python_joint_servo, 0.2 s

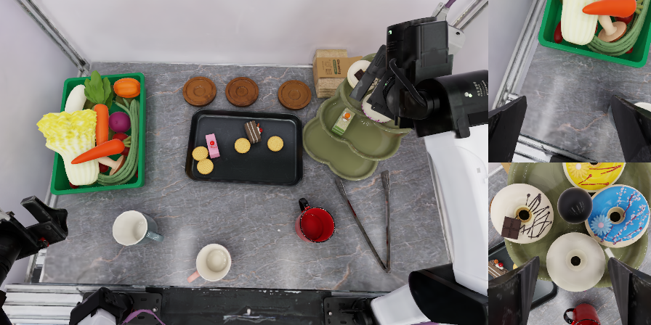R joints 12 109 124 -69 31 32, 442 -281 293, 60 -38 -70, -51 -86 3, 78. L joints 40 42 52 -49 15 13, 195 420 222, 73 28 -62, 35 -94 0, 92. Camera 150 2 766, 31 0 -95, 2 -100 0
right.servo_j([0.206, 1.901, 2.164, -1.208, 0.539, 0.555])
right.gripper.move(0.078)
left.servo_j([0.705, 0.741, 0.900, -0.858, 0.265, 0.220])
left.gripper.move(0.092)

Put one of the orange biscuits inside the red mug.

right.servo_j([0.214, 1.916, 2.231, -1.261, 0.544, 0.562])
right.gripper.move(0.083)
